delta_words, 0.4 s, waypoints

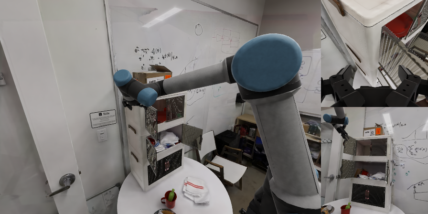R -139 244 747, 8 71 70, 99 0 -11, 85. Camera 1016, 0 30 95, 100 1 0

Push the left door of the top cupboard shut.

R right 16 down 19 away 8 tipaway 0 open 1
